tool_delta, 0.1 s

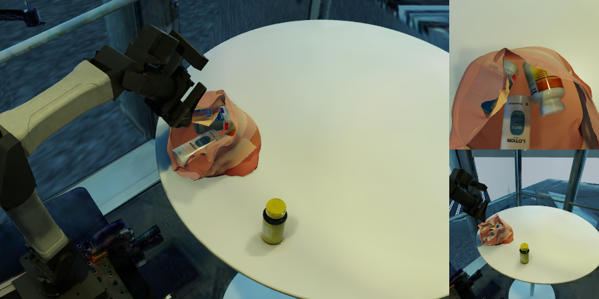R -92 897 865, 48 74 47, 63 8 -77, 61. Camera 1093, 1 76 65, 100 -1 0

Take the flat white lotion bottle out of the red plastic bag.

R474490535500491507501
